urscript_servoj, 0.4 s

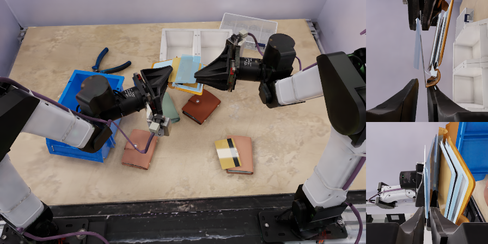R joints 9 105 44 60 -70 90, 325 -75 200, 18 98 -1, -2 0 -100, 6. L joints -34 100 32 72 32 85, 339 2 192, 40 -91 4, -5 -7 -100, 10. Camera -119 -15 702, 53 -2 -85, -4 -100 0
servoj([0.1643, 1.8286, 0.7718, 1.0429, -1.2239, 1.5699]) # right
rq_move(237) # right
servoj([-0.5947, 1.7535, 0.5533, 1.2515, 0.5609, 1.4880]) # left
rq_move(224) # left

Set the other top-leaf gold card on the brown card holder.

servoj([0.1661, 1.8288, 0.7718, 1.0459, -1.2241, 1.5722]) # right
rq_move(255) # right
servoj([-0.5917, 1.7558, 0.5554, 1.2515, 0.5728, 1.4878]) # left
rq_move(255) # left
